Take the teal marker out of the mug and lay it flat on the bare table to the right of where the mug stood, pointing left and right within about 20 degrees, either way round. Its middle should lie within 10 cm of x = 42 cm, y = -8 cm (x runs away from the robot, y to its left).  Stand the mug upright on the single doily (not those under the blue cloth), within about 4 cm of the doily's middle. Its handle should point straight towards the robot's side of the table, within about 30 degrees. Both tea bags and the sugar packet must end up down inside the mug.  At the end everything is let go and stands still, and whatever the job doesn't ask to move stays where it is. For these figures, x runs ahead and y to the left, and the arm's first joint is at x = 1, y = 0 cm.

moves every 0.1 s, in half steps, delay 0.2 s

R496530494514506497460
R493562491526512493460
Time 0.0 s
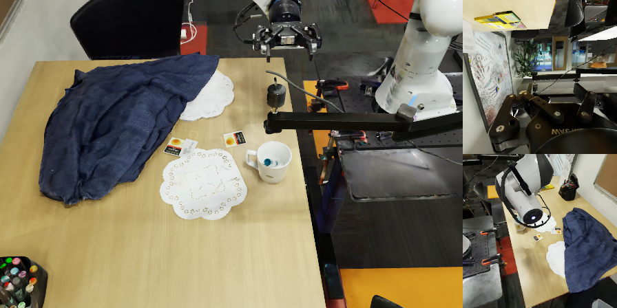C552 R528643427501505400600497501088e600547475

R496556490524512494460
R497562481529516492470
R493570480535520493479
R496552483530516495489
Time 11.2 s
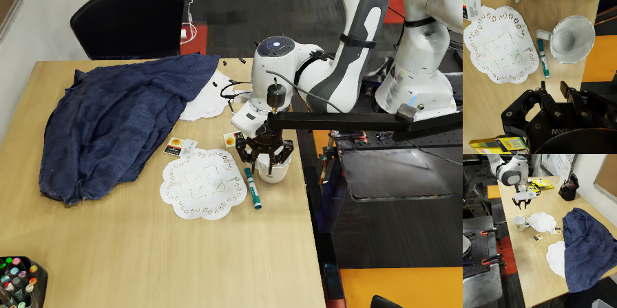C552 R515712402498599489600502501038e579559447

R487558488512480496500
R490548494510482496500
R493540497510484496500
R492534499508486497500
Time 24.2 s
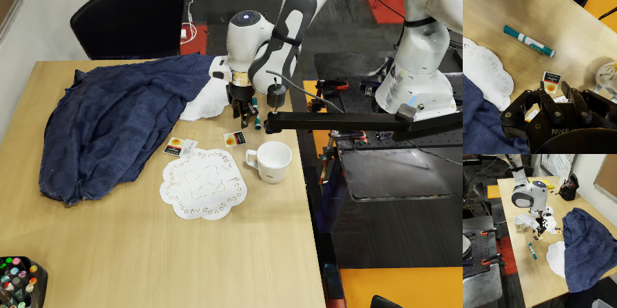C552 R502727460498600501549501413042e566567450

R498518484496524494500
R498520484496524494500
R499520482495522496500e491520473
R497520480497522497500
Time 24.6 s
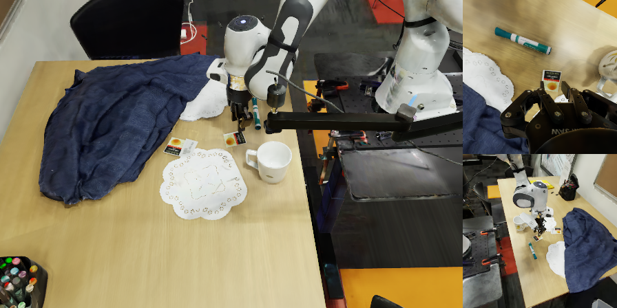C552 R501729459498600501539502408042e565569448

R499514480497516497500
R500510483498512495500
R503504486498508495500
R503500488495508496500
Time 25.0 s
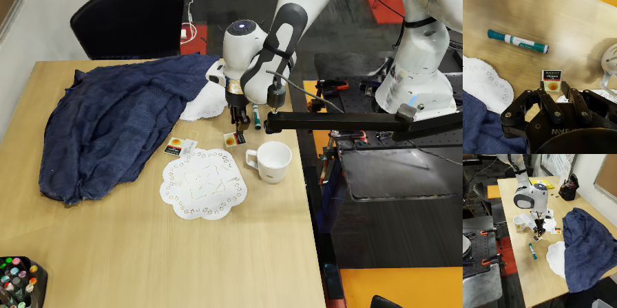C552 R500731458498600501532501405042e563571446

R505500487495506496500
R505500487495506496500
R504498489
R503498493
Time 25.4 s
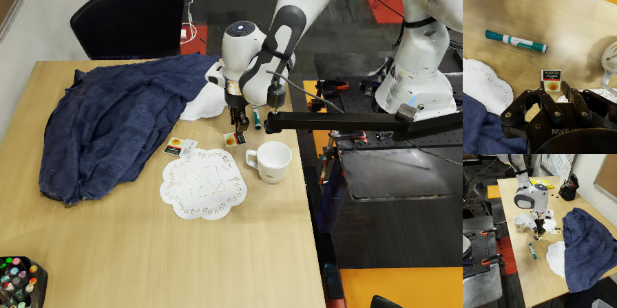C552 R500732458499600500530501404042e563572445

R501500496
hold
hold
hold
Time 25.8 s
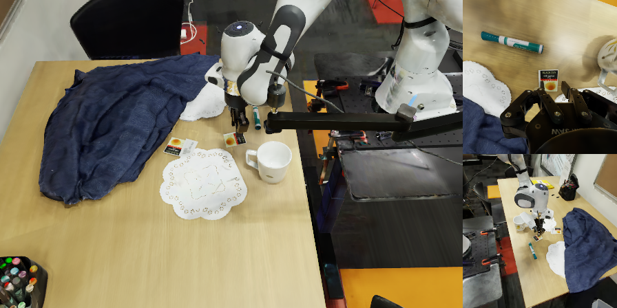C552 R500731456500600499528499404042e563572444

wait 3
R507518505500498500520
R512532507500498500520
R514542508500498500518
R512544509501498503509
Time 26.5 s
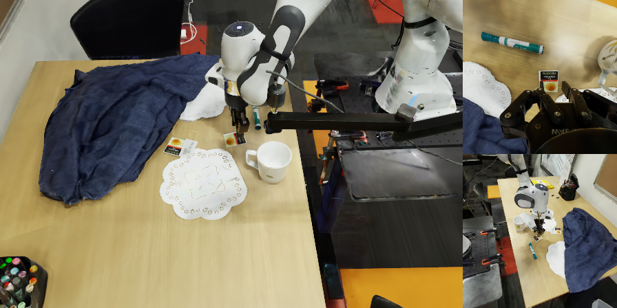C552 R501732457500600499529499404049e563573444

R503538510
R498532510
R495526507
R495522507
